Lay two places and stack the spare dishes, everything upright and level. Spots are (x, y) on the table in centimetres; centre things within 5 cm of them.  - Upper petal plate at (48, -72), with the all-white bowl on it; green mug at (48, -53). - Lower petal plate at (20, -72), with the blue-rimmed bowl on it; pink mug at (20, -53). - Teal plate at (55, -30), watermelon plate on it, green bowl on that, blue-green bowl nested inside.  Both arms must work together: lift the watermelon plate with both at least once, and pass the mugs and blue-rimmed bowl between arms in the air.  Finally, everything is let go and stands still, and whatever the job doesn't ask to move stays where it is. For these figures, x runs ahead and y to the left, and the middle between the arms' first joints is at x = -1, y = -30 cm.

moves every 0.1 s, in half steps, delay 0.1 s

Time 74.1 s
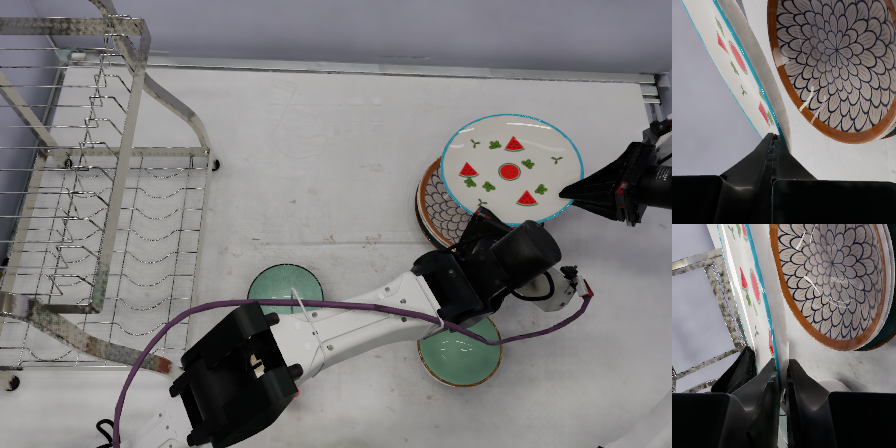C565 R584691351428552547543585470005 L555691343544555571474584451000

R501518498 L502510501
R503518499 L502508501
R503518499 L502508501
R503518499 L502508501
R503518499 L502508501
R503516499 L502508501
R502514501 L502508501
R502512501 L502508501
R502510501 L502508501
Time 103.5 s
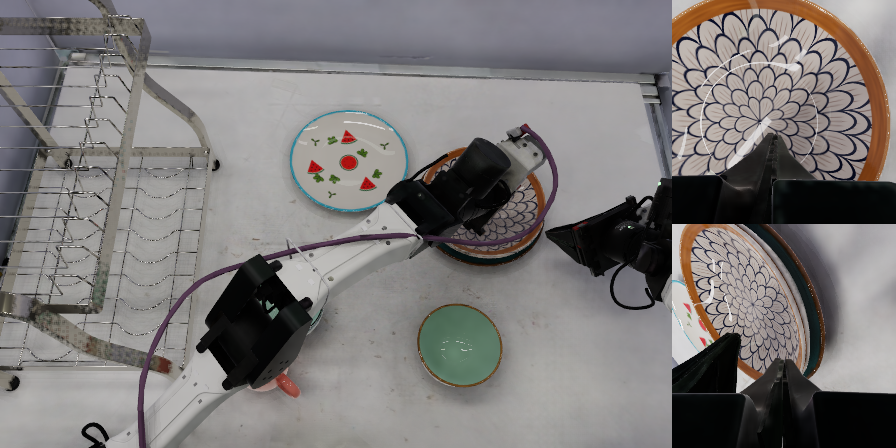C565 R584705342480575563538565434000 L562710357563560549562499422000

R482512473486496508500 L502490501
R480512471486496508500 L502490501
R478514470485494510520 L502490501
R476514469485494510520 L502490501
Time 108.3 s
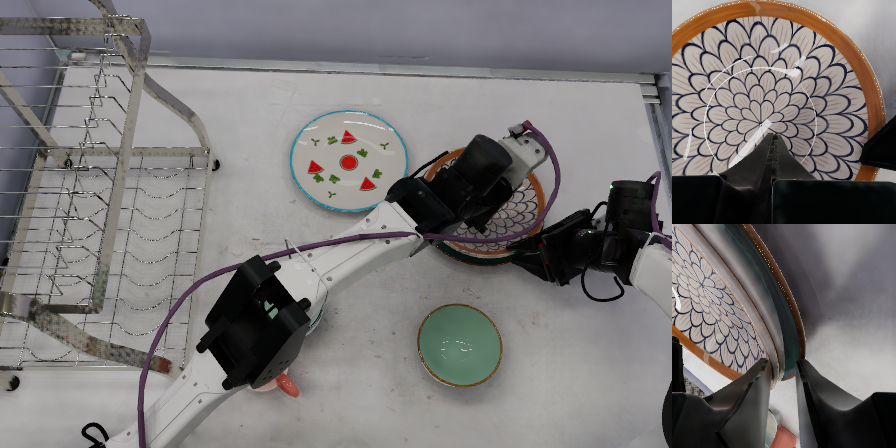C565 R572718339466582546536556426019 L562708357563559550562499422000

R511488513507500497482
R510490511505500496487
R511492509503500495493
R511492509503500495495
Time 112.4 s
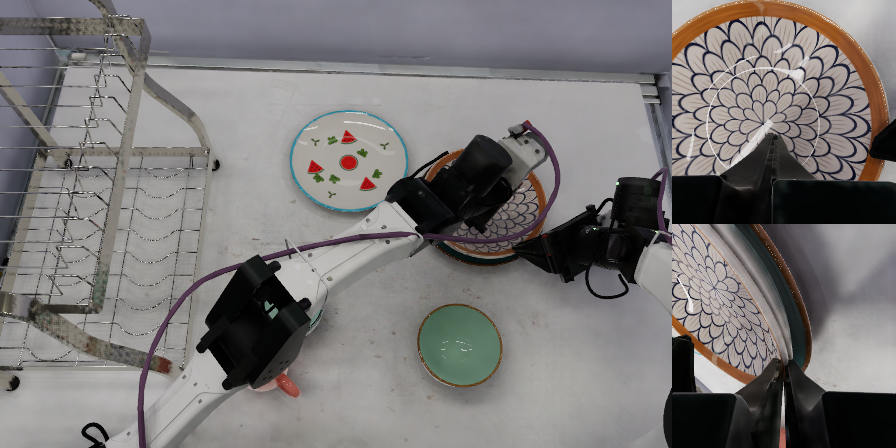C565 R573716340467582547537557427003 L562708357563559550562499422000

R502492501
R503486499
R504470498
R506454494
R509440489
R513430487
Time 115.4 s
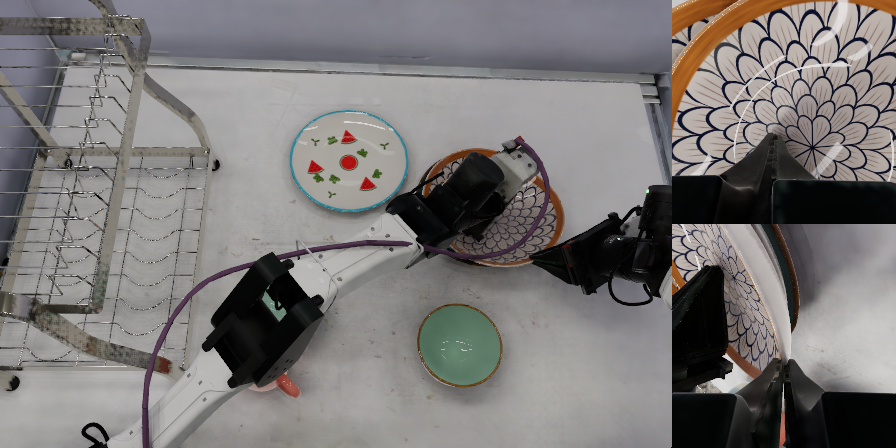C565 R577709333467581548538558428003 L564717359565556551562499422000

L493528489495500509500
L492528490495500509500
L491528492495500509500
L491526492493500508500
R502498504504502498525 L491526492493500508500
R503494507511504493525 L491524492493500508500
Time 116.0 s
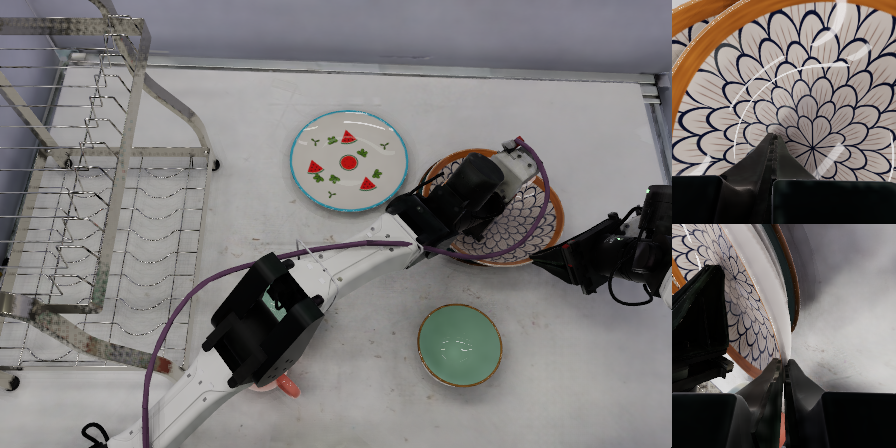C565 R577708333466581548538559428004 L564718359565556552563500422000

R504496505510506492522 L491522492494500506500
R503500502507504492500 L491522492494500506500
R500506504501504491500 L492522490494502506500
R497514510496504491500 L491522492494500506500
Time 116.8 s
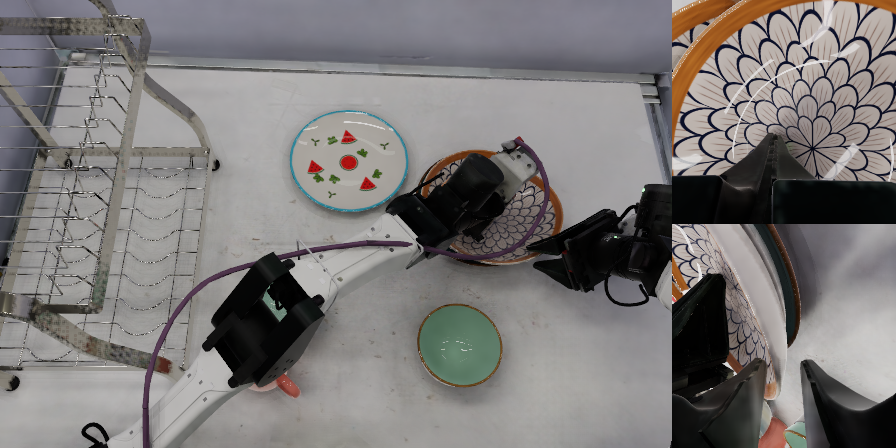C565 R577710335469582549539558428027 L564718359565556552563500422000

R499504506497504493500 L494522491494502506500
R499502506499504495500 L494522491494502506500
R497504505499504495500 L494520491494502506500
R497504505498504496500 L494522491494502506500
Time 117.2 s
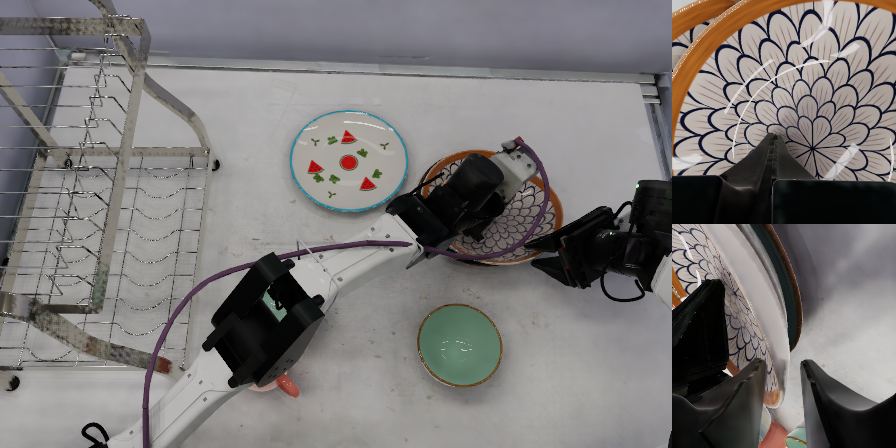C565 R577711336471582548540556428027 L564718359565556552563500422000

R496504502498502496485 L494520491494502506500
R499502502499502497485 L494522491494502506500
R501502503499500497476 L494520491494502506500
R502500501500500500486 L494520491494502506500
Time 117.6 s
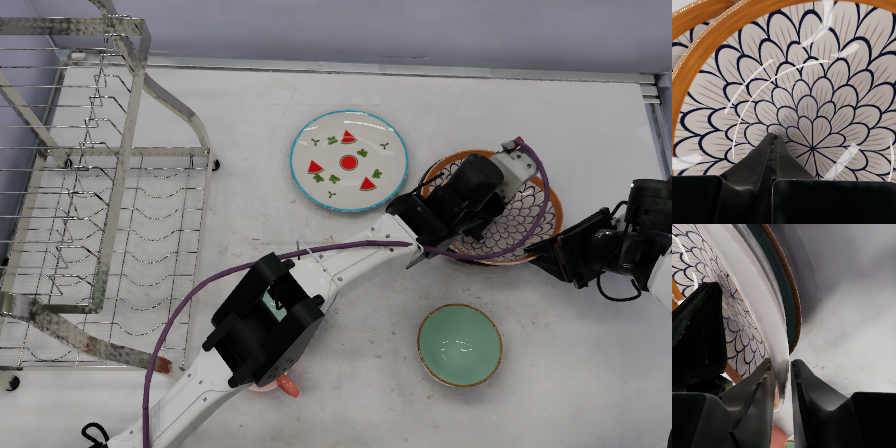C565 R576711336473583548540555427010 L564718359565556552563500422000

R500500500500500500493 L494520491494502506500
R503500499500502500495 L495520490494502506500
R501500498500500500495 L495520490494502506500
R501500498500500500495 L495520490494502506500
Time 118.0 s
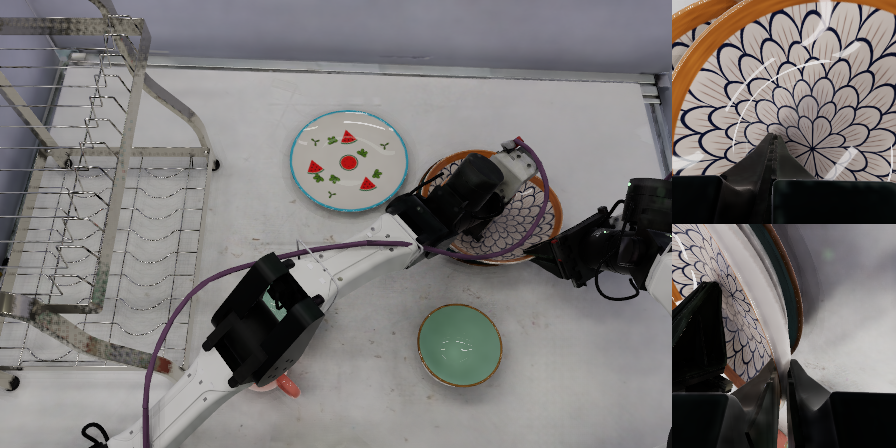C565 R576712336473584548541555427005 L564718359564556552563500422000

L494504491494502506500
L494490491494502506500
R501492498 L496460491495502504500
R501486498 L496430491
R500484500502500501495 L497422493
R502474501507500504495 L504394498504502493500
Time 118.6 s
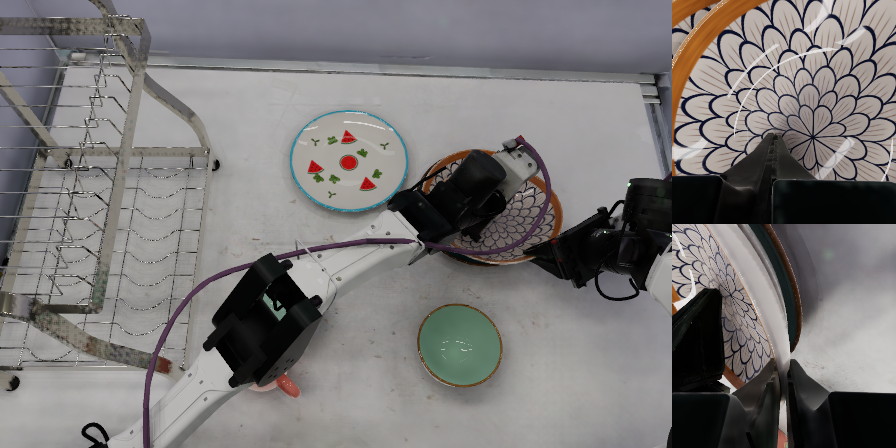C565 R576712336473584547540554426005 L562718358561562550563501422000

R501466503512500507496 L511370504509502485500
R501460503516500508496 L518350509515502479500
R500460504515500507496 L522352511516502477500
R501462503515500507496 L527356514518502474500
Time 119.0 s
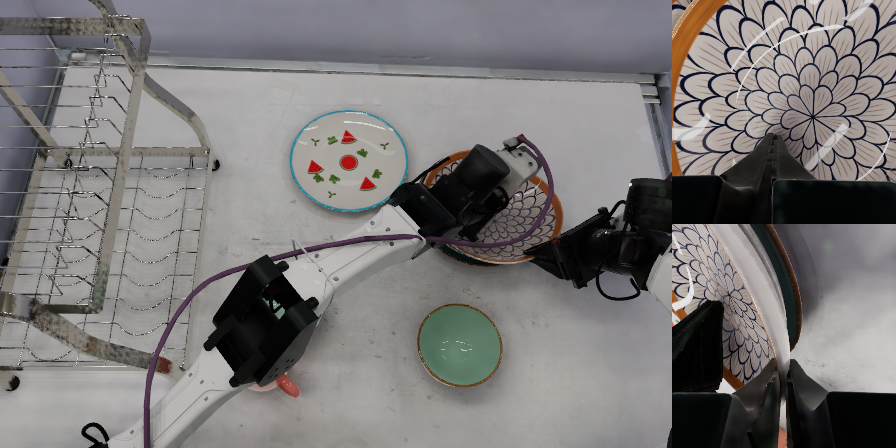C565 R576711335472584547540555426004 L560717356557567547563501422000

R497466505513500506496 L527360517519502472500
R497466505513498506496 L531362519519502472500
R497466505513498506496 L531360519520502470500
R497466505513498506496 L531360519520502470500
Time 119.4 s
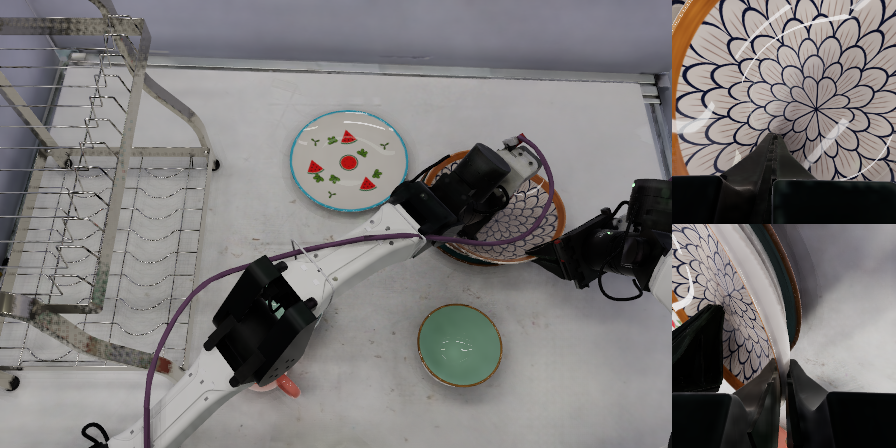C565 R577711335472584547539555426004 L559716355557568546563501422000

R494468506513498506496 L529368518519502472500
R490470508518496509496 L526362516519500472500
R485474510521496512496 L522364513518500474500
R487480511521496512496 L515380509516500477500
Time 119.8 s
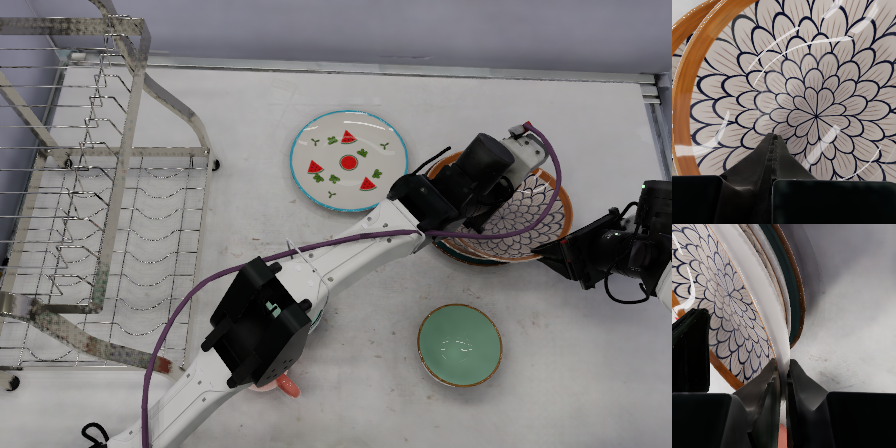C565 R577708334472582551538558428004 L561707357561563549562500422000

R491480515522496511496 L511400509514500480500
R494478522521496508496 L509416508512500484500
R493476524521496508496 L509426505511500486500
R493478524521496508496 L509430505510500487500
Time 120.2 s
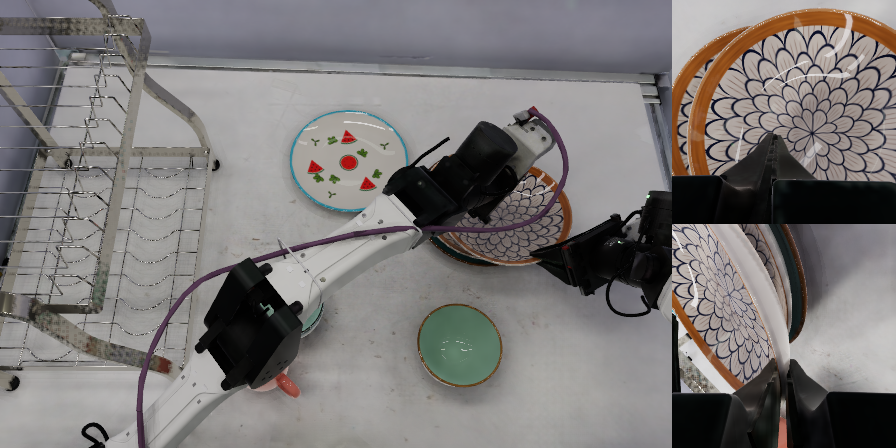C565 R577707333470579554536562430004 L562700357564558551562500422000

R492478521521496508496 L509428505510500487500
R493480519519496507496 L507422504511500486500
R493480519519496507496 L505426503510500487500
R492480521517496506496 L503440502506500490500
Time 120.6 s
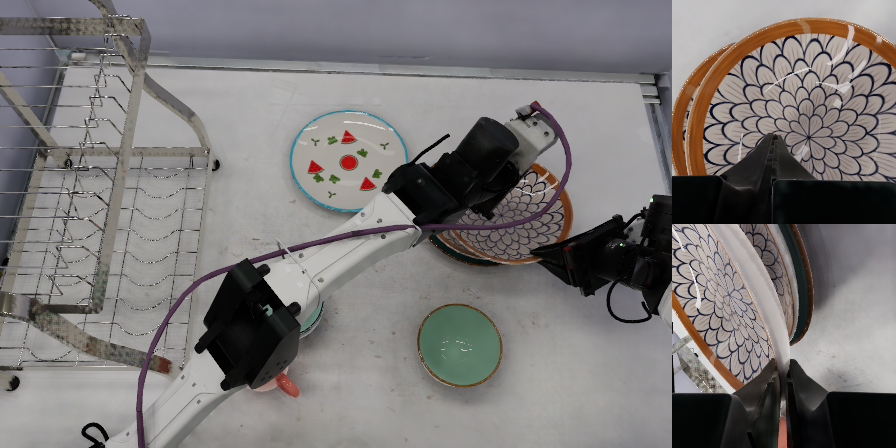C565 R577707334468576557535565432004 L563696358565556552562500422000

R493480519516496505496 L503446502506500490500
R493482519513496506496 L502450501505500491500
R493482519513496506496 L502458501505500491500
R494484517511496504496 L502458501505500491500
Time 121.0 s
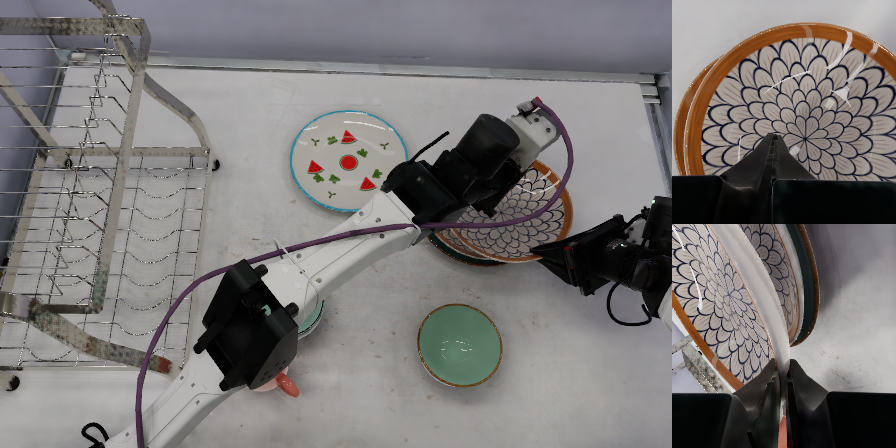C565 R576706334467574559534568435004 L563694358566554552562500422000

R497490512508498502496 L502458501504500493500
R499494506 L503462499504500493500
L502468501504500493500
L502478501
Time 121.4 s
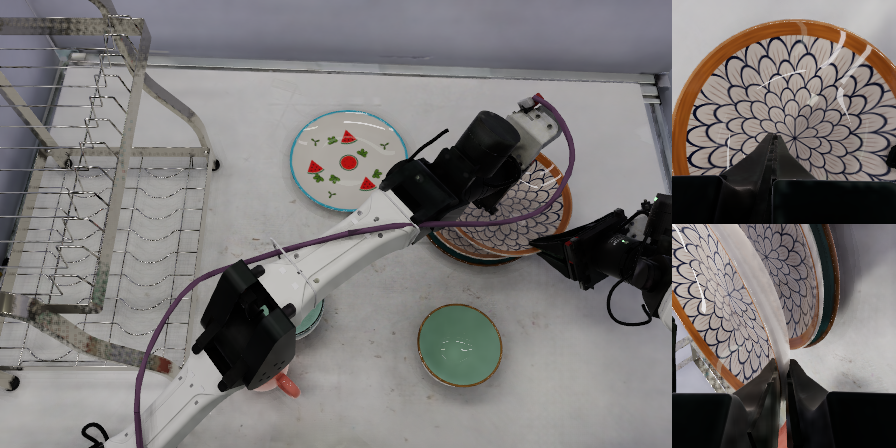C565 R576704336465570562534571438004 L563691358567553553562500421000

L501490503
L502506501
L500520500
L500524500
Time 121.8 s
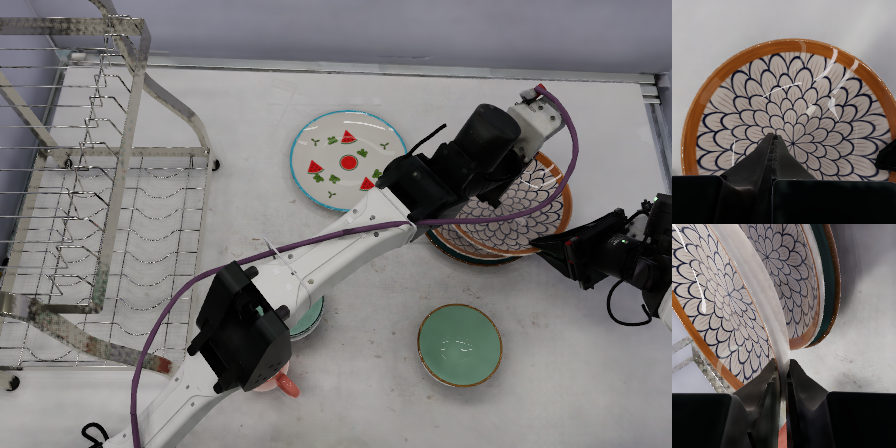C565 R576704336465570562533571438004 L564686358569549554562500421000

L498524499
L500516500
L500514500
L500508500
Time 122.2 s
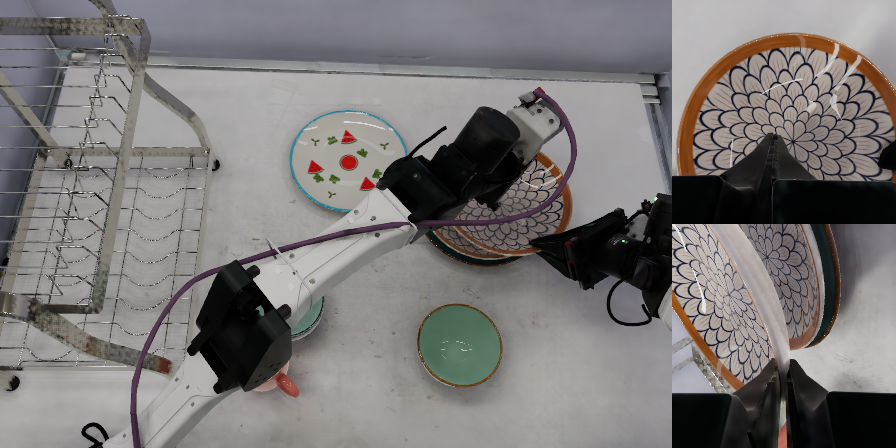C565 R576704336465570562533571438004 L564688358568550553562500421000

L500508500
L500508500
L500508500
L500508500
L500508500
L500508500
L500508500
L500508500
L500508500
L500506500
R501502505501506498496 L491510499501500505500
R501500510501510498496 L482512499505500510500
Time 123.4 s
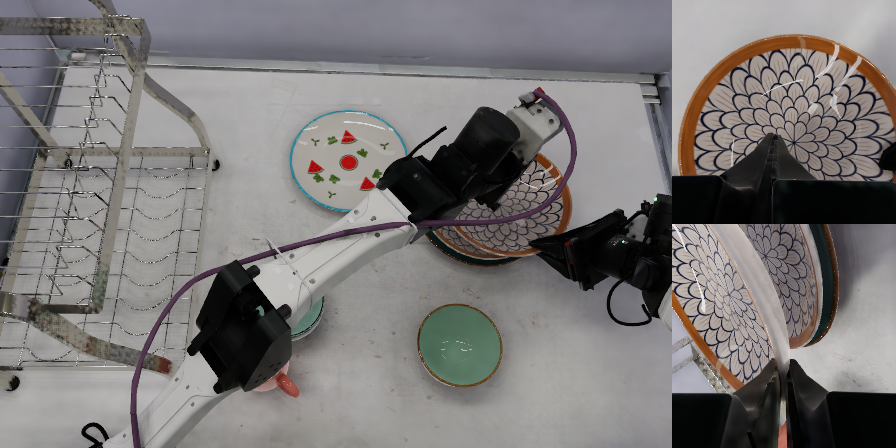C565 R576704336465571561533571438004 L563688358568550553562500421000

R504500521501522498496 L458516496511502521500
R507500530504532498496 L438502495520504529500
R519496546507540497496 L421472499531506533500
R535490558509544496496 L418442504543510533500
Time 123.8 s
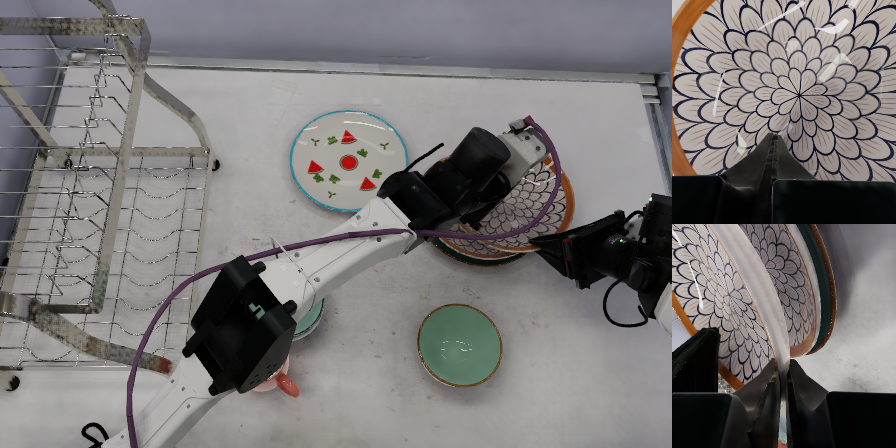C565 R576705338470572562527569433004 L557702355561562550560506420000

R560480571510542495496 L429434509546510532540
R577476582511538493496 L437448511543510533540
R584472588513534494496 L444476508535506535533
R599462588514532492496 L443500505530506539500
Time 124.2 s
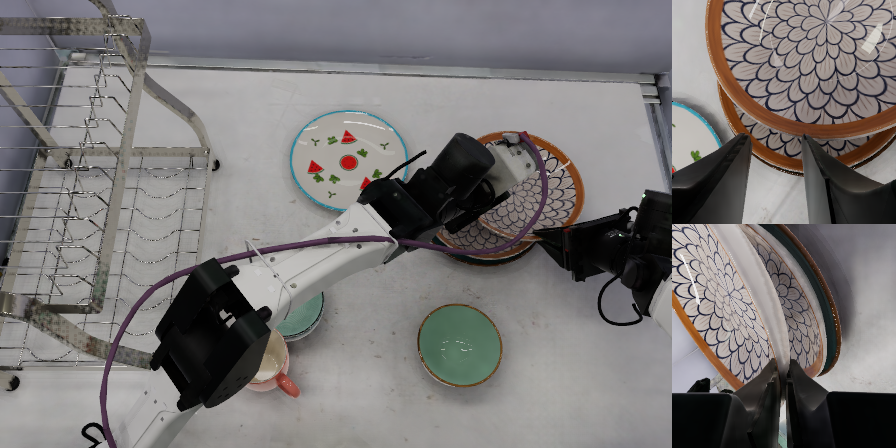C565 R580706342479574564516567428004 L547697354555561557553527420039

R603456576515528490496 L444500504529506536500
R599456564512524491496 L451482503531506533500
R599454548510522492496 L448470506534506530500
R599456529507522492496 L442464511536506529500
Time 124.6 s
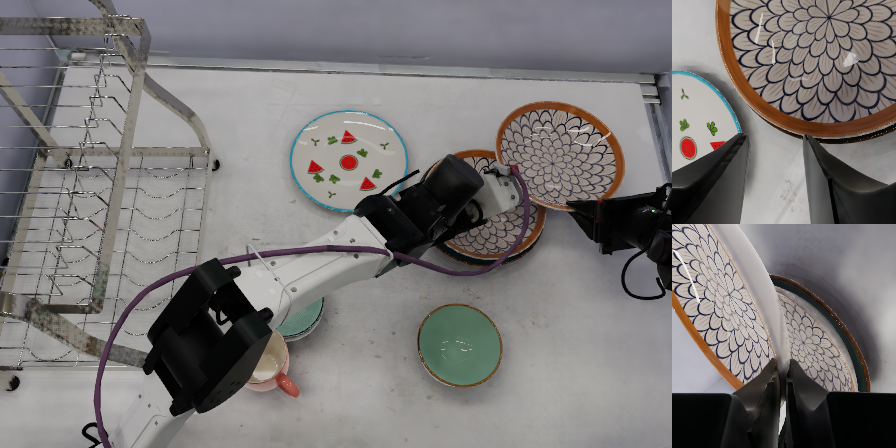C565 R593701352489571570508570430004 L539705353545567560543542420040

R593460516504522493496 L438468514535506528500
R586476505503522495496 L427478517534506532500
R575490499503522495496 L423484519534506532500
R562500498503520495496 L428484519532506531500
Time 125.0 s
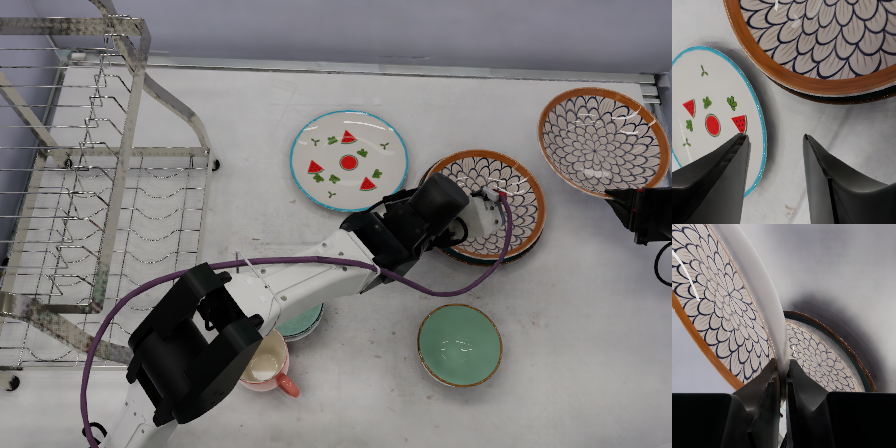C565 R606696352497570571501571430004 L530708352537567564532556424040

R550528495504522493496 L425486523532506531500
R537558492504524493496 L424484529535506531500
R530570490504524493496 L426482530535504528500
R526576492505524491496 L428484531535502531500
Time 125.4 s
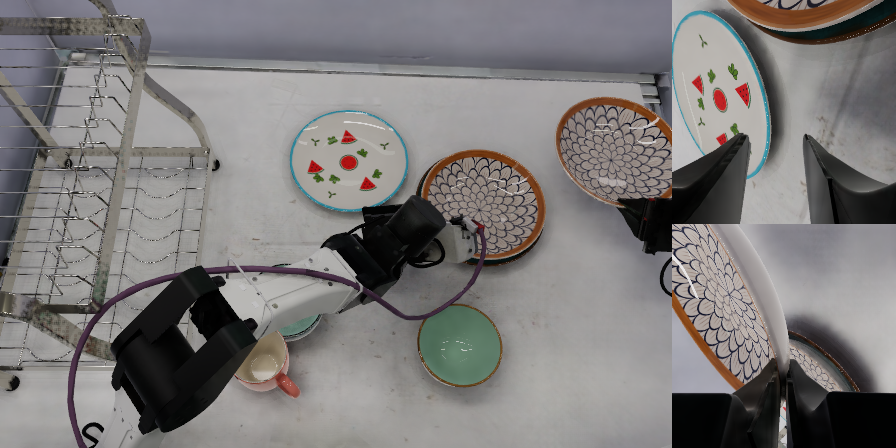C565 R610702349502571570494570429004 L520714351530566569517567428040

R530564504510522487496 L436480532535502528500
R535554516515520486496 L443480529533502527500
R533538520514516485496 L453474528527500521500
R530530520513514487496 L457470528526500518500
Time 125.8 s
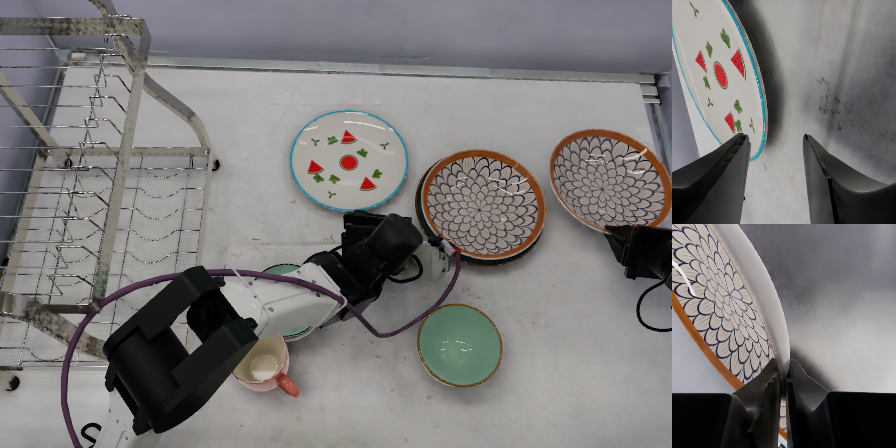C565 R610714345506573568488568428004 L511719351524563574504575434040

R529522522513512487496 L460468527526500516500
R527520521513510487496 L459476522523498516500
R525524517512510488496 L460476520520498514500
R522524513509508489496 L467472520519498511500
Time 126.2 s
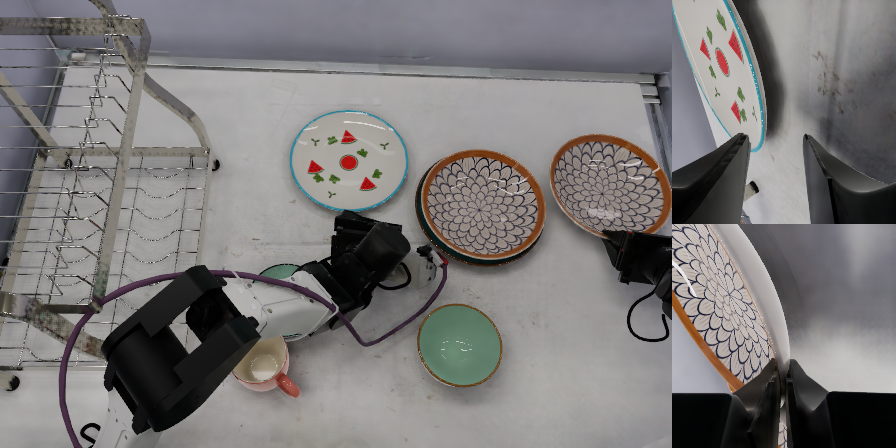C565 R611719346509572569487569429004 L507721352521560578496580440040

R521518512509508489496 L471472520517496510500
R521512515509508489496 L471474520515496509500
R521510515509506489496 L473474518515496509500
R521514515507506488496 L469482516514496511500
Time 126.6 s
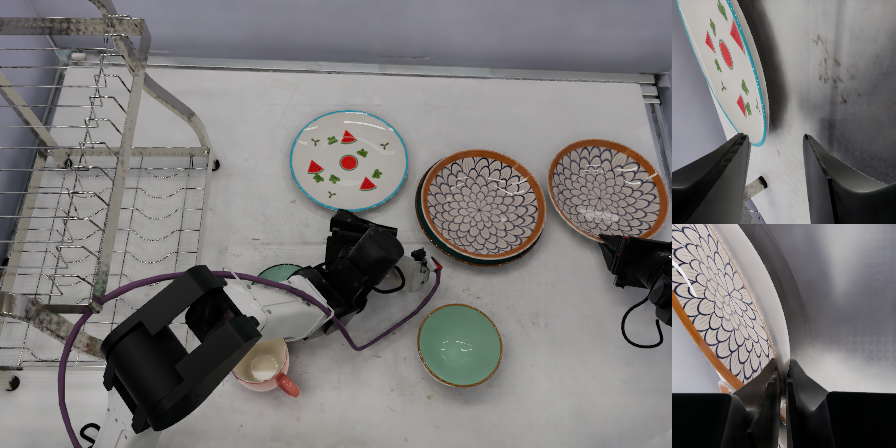C565 R611722345510571569487570430004 L505721353520557580492582443040

R521514512506506490496 L470484515513496510500
R518512509506506490496 L475480515509496508500
R516510505503506490496 L479478515509494505500
R516510505502506492496 L481480516507494504500
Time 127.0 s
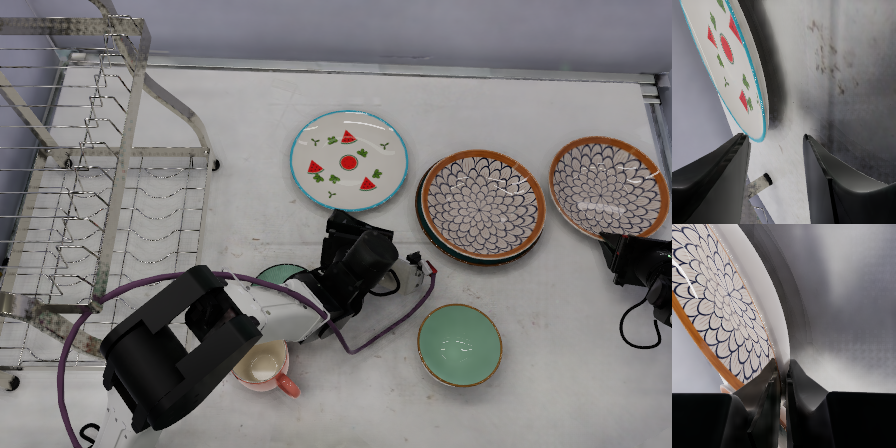C565 R612722347511570571487571431004 L503721353519555581489583446040

R516510505502506492496 L482480515507494504500
R516510505502506492496 L483480513507494504500
R514508504502506492496 L484482511505494503500
R511506502501506494496 L490484508503496502500
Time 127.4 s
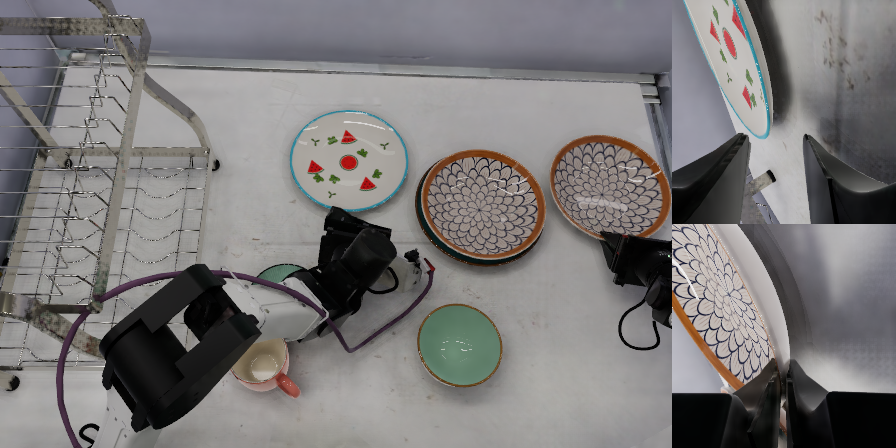C565 R613723347512569571488573432004 L502721354517554582489584447040

R507506500 L497486505
R504506498 L501488503
R499506497 L502492501
R498504496 L503496499
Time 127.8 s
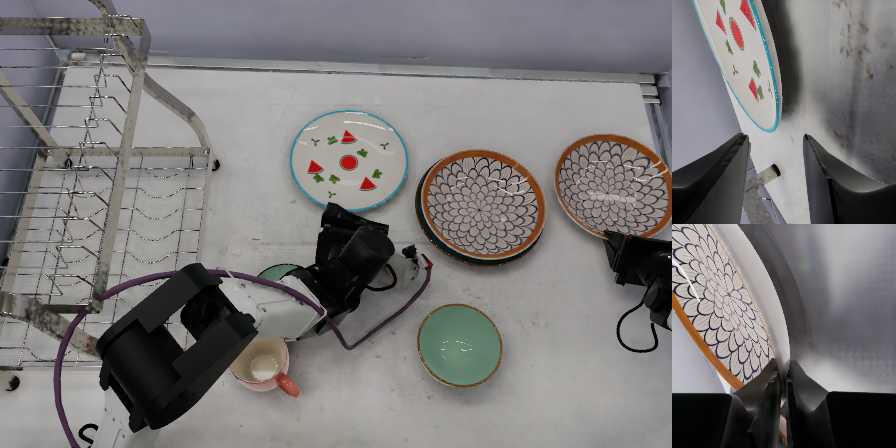C565 R614723348516568572488574433004 L500719355515553583489585448040

R497504498
R495504497
R497504498
R495504497
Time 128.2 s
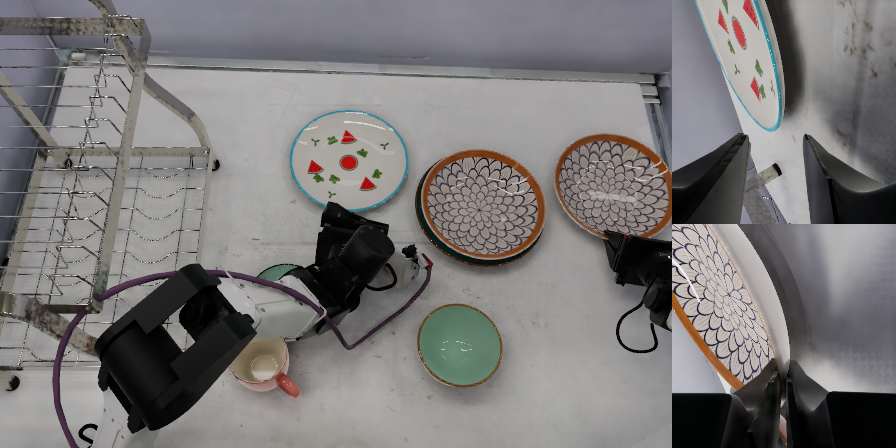C565 R614723348516567572488574434004 L500719355515553583489585448040

R498504496
R498504496
R498504496 L503498502
R498504496 L503498502
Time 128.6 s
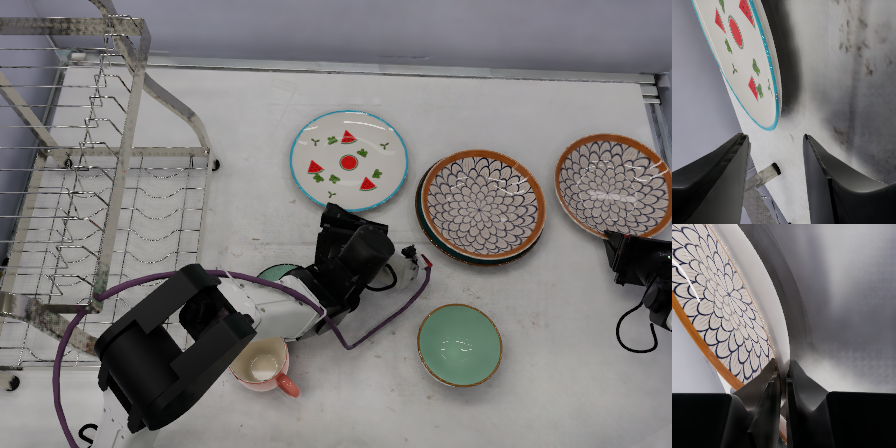C565 R614723348516567572488574434004 L500719355515554583488584447040

R498504496 L503498502
R498504496 L503498502
R498504496 L504498500
R498504496
R498504496
R498504496
R497504498
R498504496 L504512500500500500489
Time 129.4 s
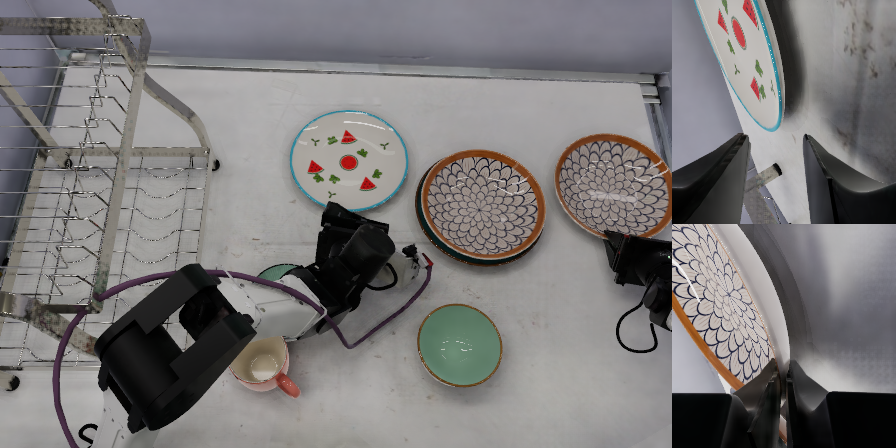C565 R614723348516567572488574434004 L501718355515553583489585448040

R498504496 L508522502500500500489
R498504496 L511532504500500500492
R498504496 L513544506
R498504496 L510548503
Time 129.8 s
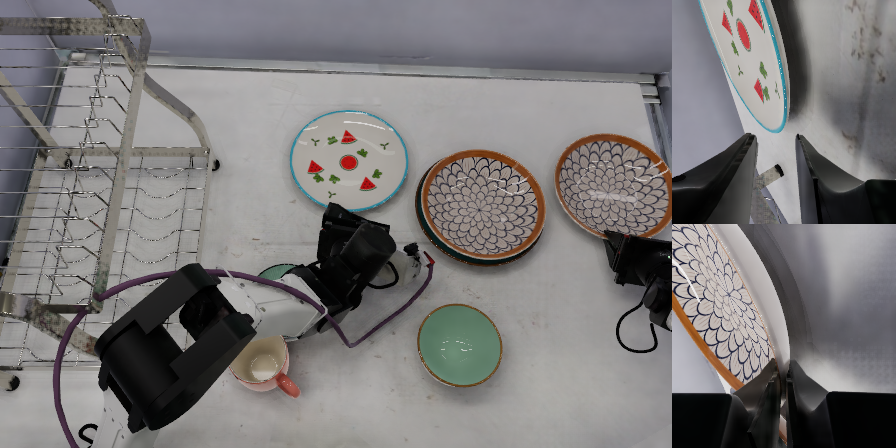C565 R614723348516567572488574434004 L501718356516553584490585448030

R498504496 L504546500
R498504496 L503534502
R498504496 L506524509
R497502498 L508524521
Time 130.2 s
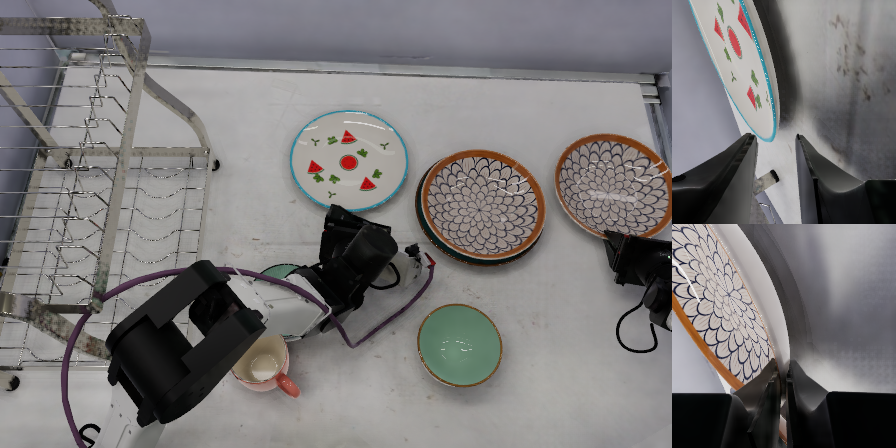C565 R614723348516567572488574434004 L502720356516553583489585448030

R498502499 L507528530
R497502498 L505532538
R498502499 L499536541497500505500
R501496505500500500536 L498538531494502506500
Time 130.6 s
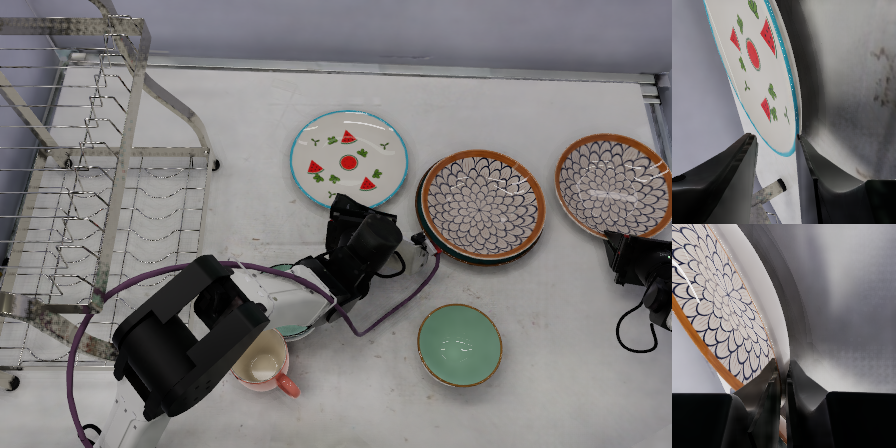C565 R614723348516568572488574433004 L504719361516550585492586450030

R503488514503500499536 L497542521493502508500
R503488514503500499531 L495544509493502508500
R509486512 L496544502493502508500
R509480508 L495546497492502509500
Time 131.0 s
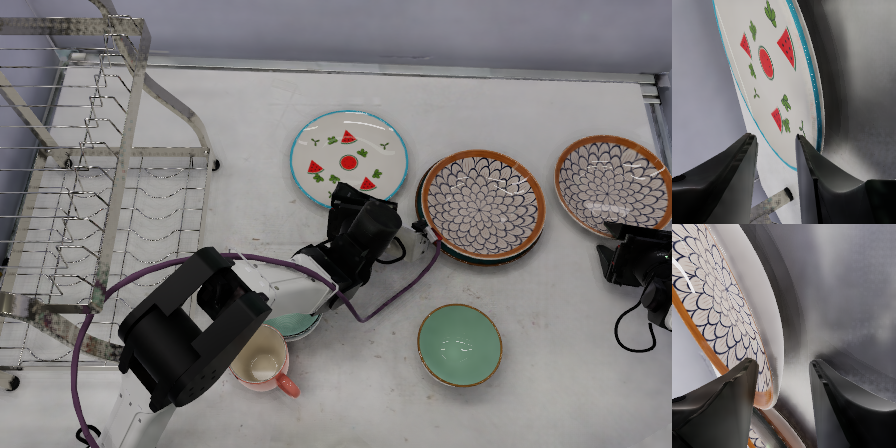C565 R613723348515568572488573433039 L505718365517550585493587451030

R510472503 L492544498493502508500
R506456490 L493542496493502508500
R505440477505502499500 L493544496493502508500
R493430465505498499500 L492546493494500506483
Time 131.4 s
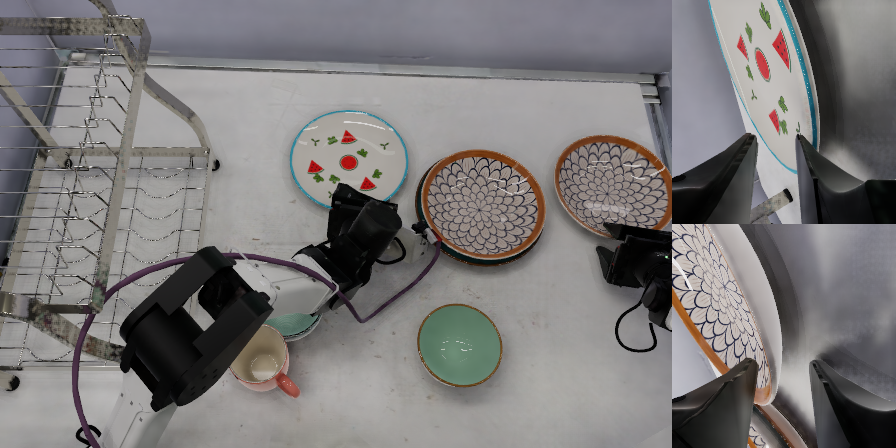C565 R613722347515569571488573433039 L505719365517550585491586450029

R480438455503494499500 L491544488495500504483
R453464453497484501500 L491540488495500504475
R434484455492476502500 L491528488496500502487
R444500466490476501500 L491524488496500502494
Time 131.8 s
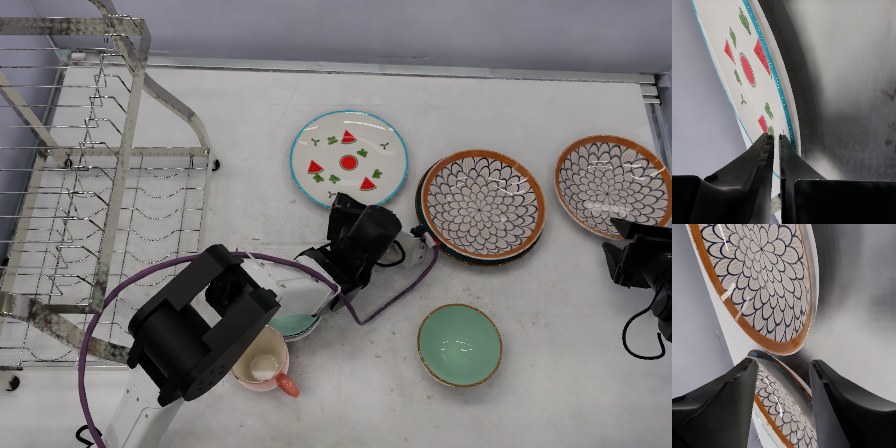C565 R609711342513565575491576435039 L505723365516551584490586450004

R429506474490470501500 L493510489
R423506477491468499500 L493504489
R422506478494468499500 L493500489
R415502479496464500500 L493484489
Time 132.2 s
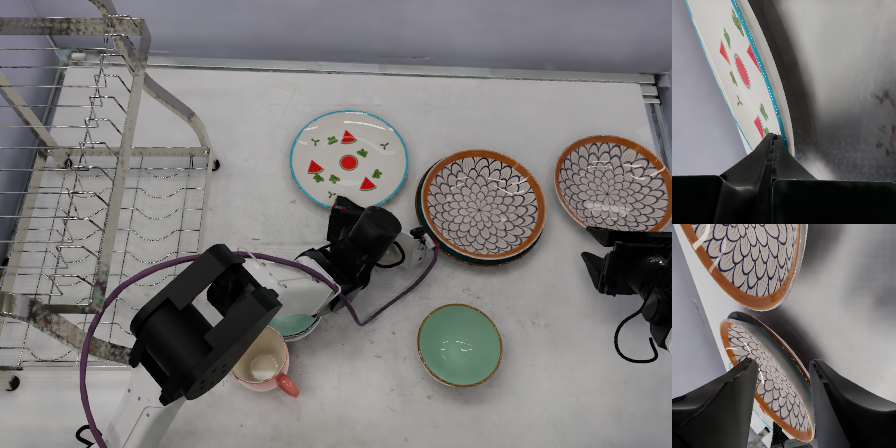C565 R598711339502569573498573431039 L505724365516552584489586449000

R419500479497464498500 L493470489
R422500478497466498500 L493460489
R430500481497468498500 L493450489
R443500482497474498500 L495442492
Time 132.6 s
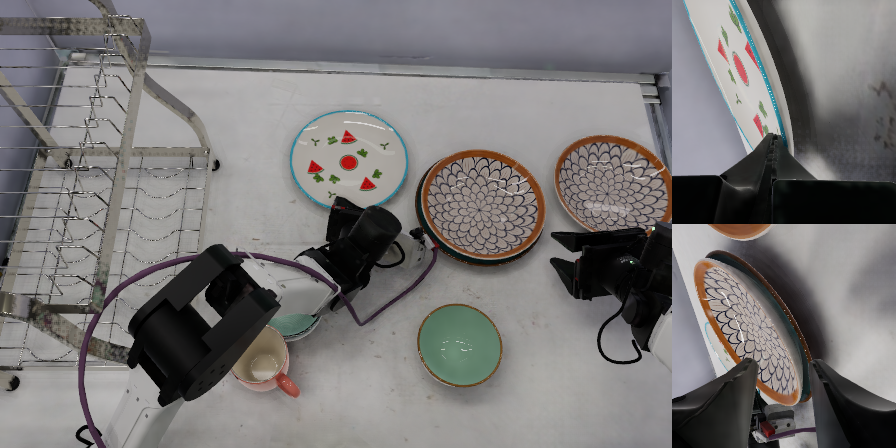C565 R585711337490570571510571431039 L504723365515553583488585448000

R457502486497478498500 L499436495
R465500488498482499500 L502436497
R472496492501486498500 L503438499503500495500
R480494495501488498500 L504442500504500493500
